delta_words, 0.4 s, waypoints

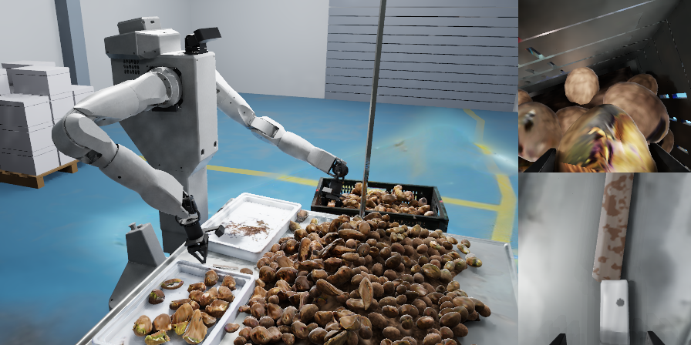R -199 847 1430, 27 96 0, -4 1 -100, 42. L 332 918 1963, -26 87 -42, -85 -1 52, 48. Camera 886, 0 34 94, 100 0 0

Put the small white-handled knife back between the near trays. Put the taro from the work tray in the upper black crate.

R up 75 near 5 tipnear 1 close 1 L left 2 down 28 ccw 1 close 43
